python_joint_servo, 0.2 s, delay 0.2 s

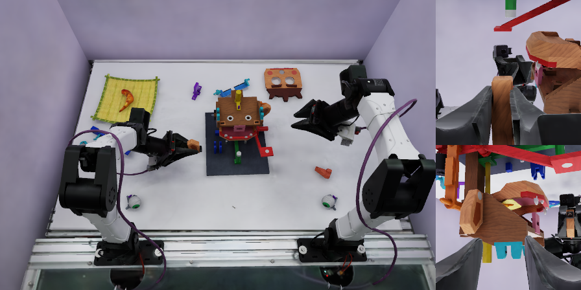R joints -2 92 85 -72 -29 109, 336 -204 203, 17 47 -86, -95 32 -1, 35. L joints -5 95 53 -37 59 -104, 284 114 125, 1 -86 -50, 100 3 -4, 16. Camera -164 54 954, 49 -2 -87, -2 -100 1
right.servo_j([-0.040, 1.604, 1.486, -1.263, -0.503, 1.900])
right.gripper.move(0.035)
left.servo_j([-0.095, 1.663, 0.923, -0.641, 1.032, -1.813])
left.gripper.move(0.016)

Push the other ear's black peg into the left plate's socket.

left.servo_j([-0.096, 1.665, 0.941, -0.613, 1.029, -1.831])
left.gripper.move(0.000)
